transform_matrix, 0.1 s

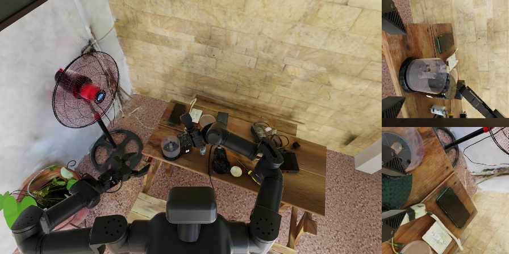R 578 19 159, 55 28 -78, 50 -86 5, 58. L 423 247 140, 70 -58 -42, -64 -77 0, 99. Camera -98 0 1244, 55 -1 -83, 0 -100 1
right matrix: 0.662 0.505 0.554 0.578 0.423 -0.862 0.279 0.019 0.618 0.050 -0.785 0.159; gripper: 0.058
left matrix: 0.326 -0.639 0.696 0.423 -0.272 -0.769 -0.579 0.247 0.905 -0.001 -0.424 0.140; gripper: 0.099

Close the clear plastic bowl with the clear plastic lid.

right matrix: 0.659 0.468 0.588 0.591 0.384 -0.883 0.271 0.002 0.646 0.047 -0.762 0.157; gripper: 0.059
left matrix: 0.326 -0.640 0.696 0.423 -0.271 -0.769 -0.579 0.247 0.906 0.000 -0.424 0.140; gripper: 0.098
